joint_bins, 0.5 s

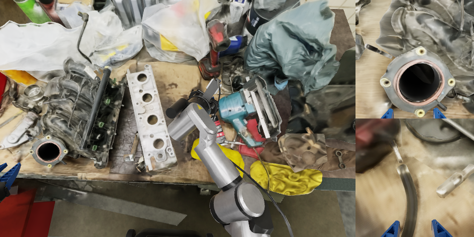R joints -83 -17 46 -40 -14 72 -14, 674 -146 23, 68 -34 -65, -51 -86 -9, 26. L joints 44 87 95 -128 101 83 57, 326 391 264, 71 5 -70, 7 -100 0, 30. Camera 291 -34 756, 35 2 -94, 5 -100 0

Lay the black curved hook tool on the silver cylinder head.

121 137 127 153 126 115 125 63 128 128 128 128 128 128 128 76
